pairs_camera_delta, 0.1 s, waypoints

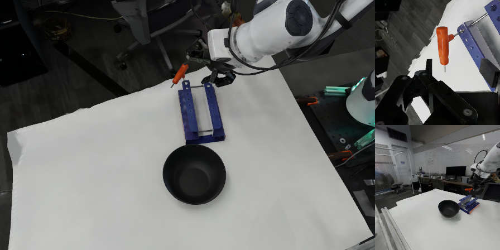R 22 -149 849, -54 14 83, 67 66 33, 70. Camera 840, 0 -52 -86

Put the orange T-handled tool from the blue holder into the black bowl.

position x=-13 y=-1 z=+3 rotation rx=+1.7 ry=-3.5 rz=-0.9 grip=+1
